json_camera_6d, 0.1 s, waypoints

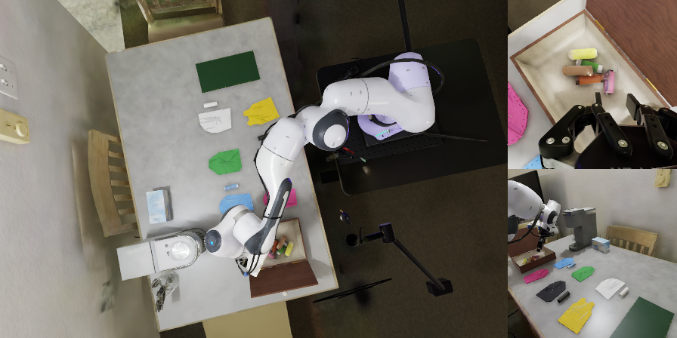R 28 324 1315, 45 30 84, -46 88 -6, 44. Camera 1414, 0 -10 -99
{"arm": {"position": [0.028, 0.324, 1.315], "rotation": [0.763, 0.361, -0.536, -0.463, 0.884, -0.064], "gripper": 0.044}}

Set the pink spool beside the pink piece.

{"arm": {"position": [0.027, 0.328, 1.321], "rotation": [0.750, 0.380, -0.541, -0.482, 0.874, -0.055], "gripper": 0.044}}
